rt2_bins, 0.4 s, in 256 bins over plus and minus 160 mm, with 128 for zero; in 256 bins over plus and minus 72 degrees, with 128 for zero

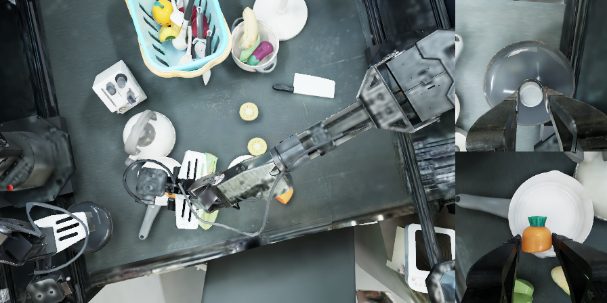R -139 148 69, 6 57 -82, 93 -32 -15, 33. L -177 352 99, -18 -2 -98, -10 99 0, 26. Camera -118 20 727, 5 -2 -100, -22 -97 0

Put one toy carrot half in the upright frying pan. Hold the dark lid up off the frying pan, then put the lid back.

0 129 129 127 129 128 127 185 140 135 126 128 128 126 208
